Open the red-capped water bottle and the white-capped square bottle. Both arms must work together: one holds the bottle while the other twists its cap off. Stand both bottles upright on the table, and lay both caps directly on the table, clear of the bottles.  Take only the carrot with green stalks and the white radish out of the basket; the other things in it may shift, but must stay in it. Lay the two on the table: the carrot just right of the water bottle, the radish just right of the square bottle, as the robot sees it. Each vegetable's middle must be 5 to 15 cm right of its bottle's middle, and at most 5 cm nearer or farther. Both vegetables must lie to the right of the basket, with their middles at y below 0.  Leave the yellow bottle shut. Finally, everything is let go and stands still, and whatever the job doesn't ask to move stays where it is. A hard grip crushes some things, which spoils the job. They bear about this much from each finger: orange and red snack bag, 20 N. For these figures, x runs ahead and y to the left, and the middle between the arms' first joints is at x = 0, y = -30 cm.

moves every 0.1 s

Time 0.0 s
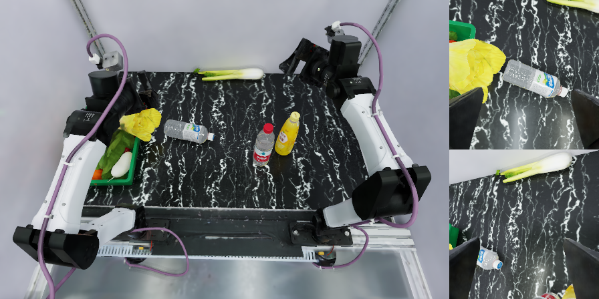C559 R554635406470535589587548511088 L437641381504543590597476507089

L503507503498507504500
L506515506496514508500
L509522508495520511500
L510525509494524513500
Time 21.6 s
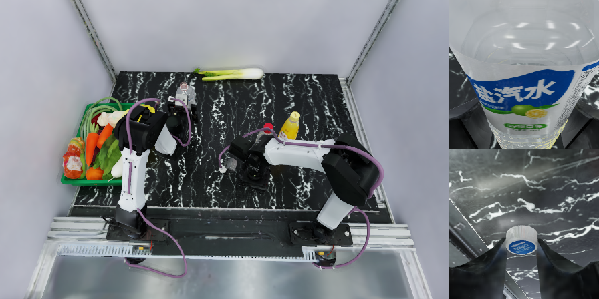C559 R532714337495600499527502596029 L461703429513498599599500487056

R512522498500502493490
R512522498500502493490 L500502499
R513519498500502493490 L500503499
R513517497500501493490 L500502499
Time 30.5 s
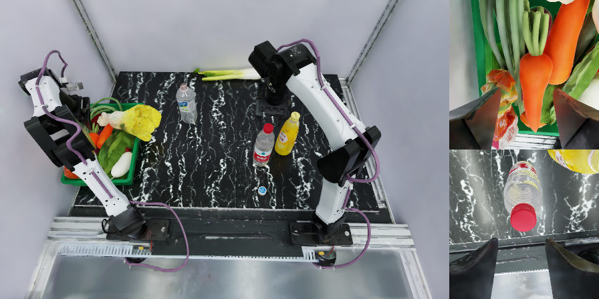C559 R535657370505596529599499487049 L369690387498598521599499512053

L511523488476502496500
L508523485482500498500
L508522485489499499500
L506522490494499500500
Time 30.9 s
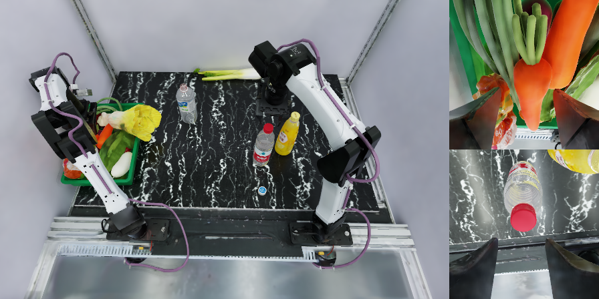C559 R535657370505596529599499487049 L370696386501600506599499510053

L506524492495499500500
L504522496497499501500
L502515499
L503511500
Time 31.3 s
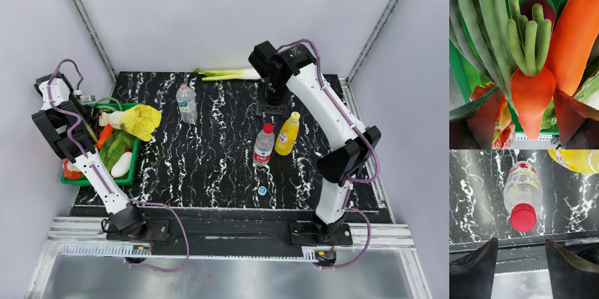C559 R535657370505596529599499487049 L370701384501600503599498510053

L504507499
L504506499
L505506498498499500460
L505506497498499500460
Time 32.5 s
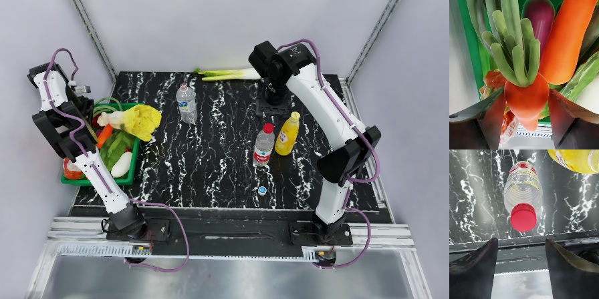C559 R535657370505596529599499487049 L370693386498600506599501511041

L507495490496499497490
L505496493497499498490
L504496495
L503496497
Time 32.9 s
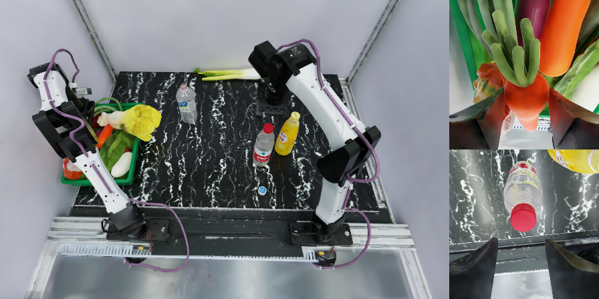C559 R535657370505596529599499487049 L371692384500600503599500511041

L501496499
L499497501
L499498502
hold
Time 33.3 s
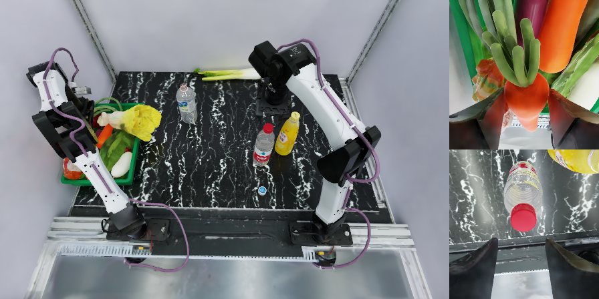C559 R535657370505596529599499487049 L371691384500600502599499512041

hold
hold
L500502500
hold
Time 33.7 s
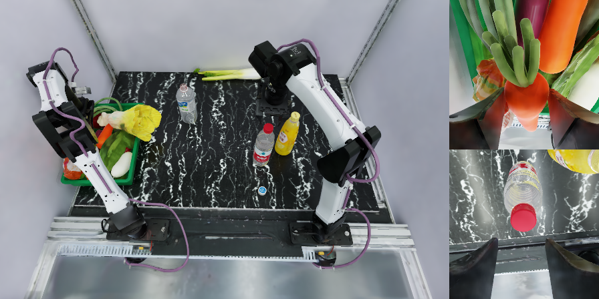C559 R535657370505596529599499487049 L371691384500600502599499512041

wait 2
L507483500502501501490
L515466500
L533452500504501501490
L548442499506500502490
L555448495505500501490
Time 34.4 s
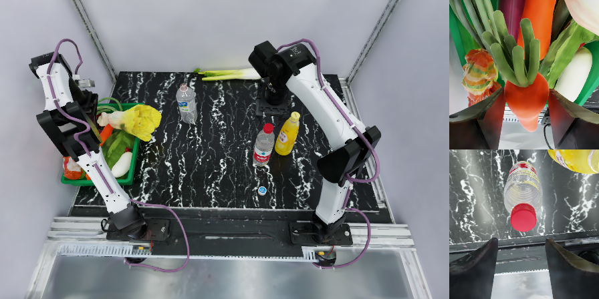C559 R535657370505596529599499487049 L379682386499600504600500510041

L554452492506499501490
L549461490505498500490
L534475489502497499490
L535482491501497499490
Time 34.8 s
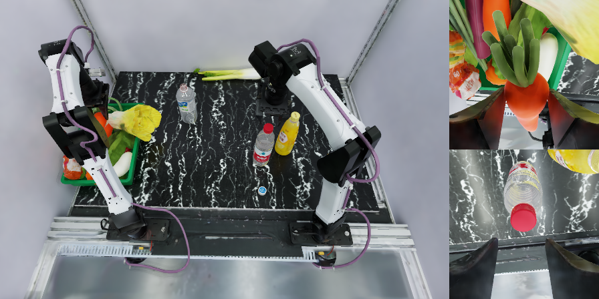C559 R535657370505596529599499487049 L393671385498600508600501509041

L538484492501497499490
L545482493502498500490
L537481492503498500490
L536482492504498501490
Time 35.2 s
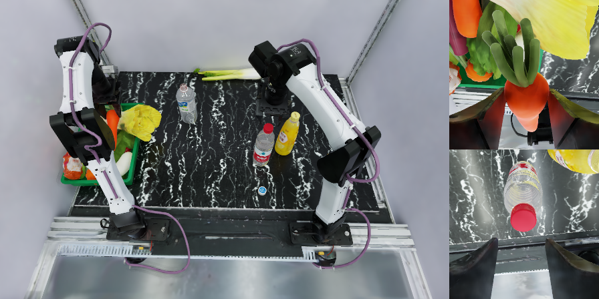C559 R535657370505596529599499487049 L405668385499600510600500508041

L537486491503497500490
L543488492502497500490
L535489495502498501490
L535492495503498501490
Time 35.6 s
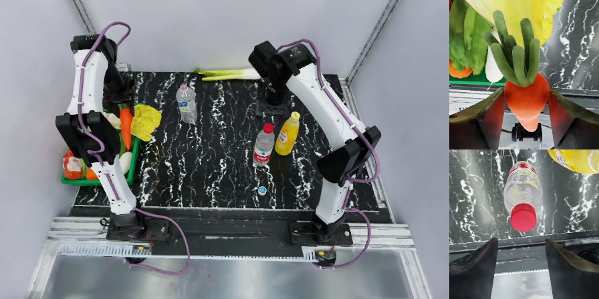C559 R535657370505596529599499487049 L418667385500599510600499508041

L534494495503497501490
L539495495503496501490
L532494498504497501490
L533498501505497501490
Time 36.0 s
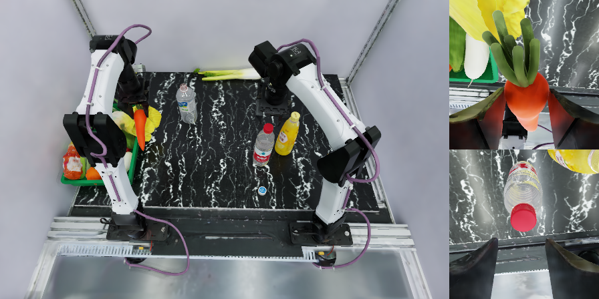C559 R535657370505596529599499487049 L430667384500600509600499508041

L532501502505496501490
L537504503505497502490
L530501503506498501490
L531505504506498501490
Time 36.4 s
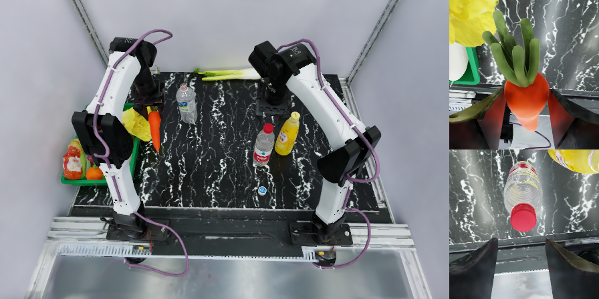C559 R535657370505596529599499487049 L441669384499600509600500507041

L530509505505496501490
L535512507506496501490
L529509507506497501490
L530514507505498500490
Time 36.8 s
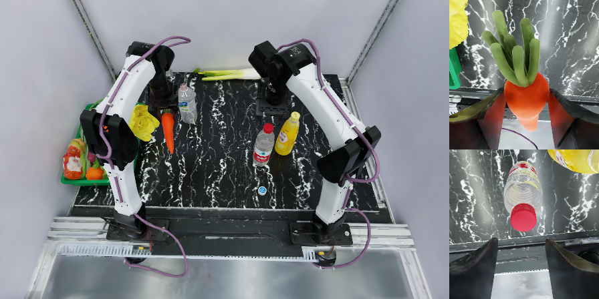C559 R535657370505596529599499487049 L451672384499599512600500508041

L529518508504497501490
L534523509504497501490
L528520508503498501490
L530523509503498501490
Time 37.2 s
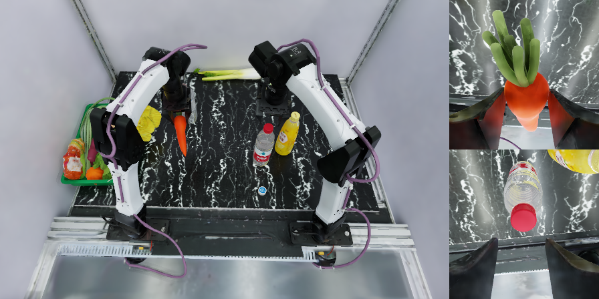C559 R535657370505596529599499487049 L462676385499599514600500508041

L529524510503497501490
L534527510503497501490
L528524508502498501490
L530524508502498501490
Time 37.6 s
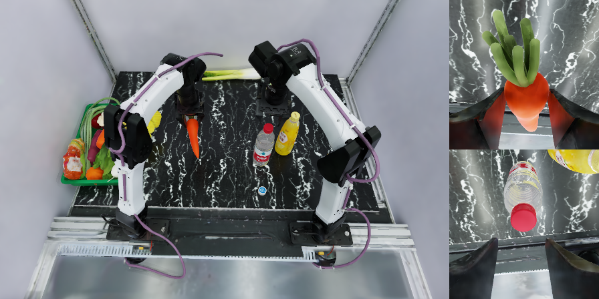C559 R535657370505596529599499487049 L471683386499599514600500509041

L530523509503498501490
L535525510504498501490
L531518510505498501490
L533516512506498500490
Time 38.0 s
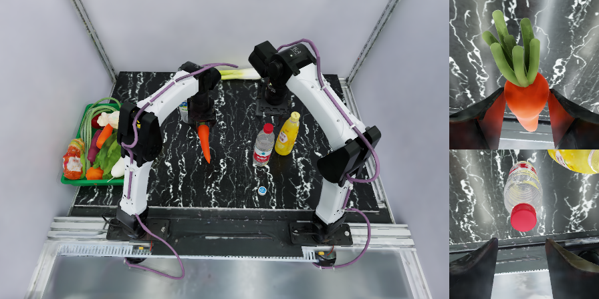C559 R535657370505596529599499487049 L481691385497599512600502508041

L534513516507498499490
L538515518507498499490
L531513514506498499490
L532516512505498500490
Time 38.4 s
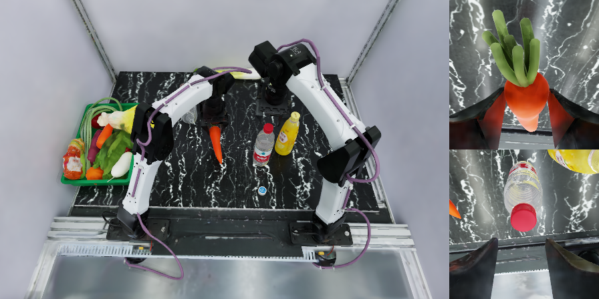C559 R535657370505596529599499487049 L491696387497599514600502509041

L531516511505498500490
L537518514506498499490
L529516510505499500490
L527519509505499500490
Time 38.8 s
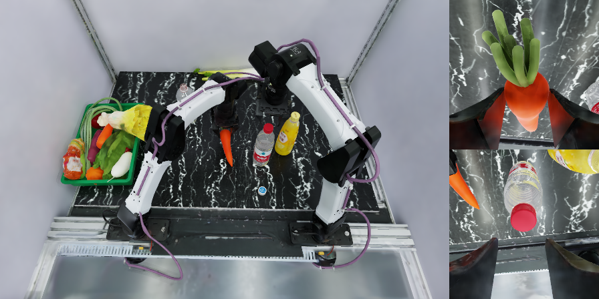C559 R535657370505596529599499487049 L501703388497599515600502509041

L523518510505498500490
L523518512506498499490
L522518511506498499490
L519515510506499499490
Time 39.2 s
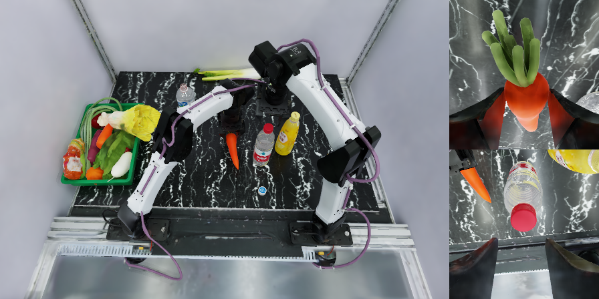C559 R535657370505596529599499487049 L506710389496599515599503510041

L514507510506499499490
L510505511506499499490
L506505511505499499490
L505507510505499499490
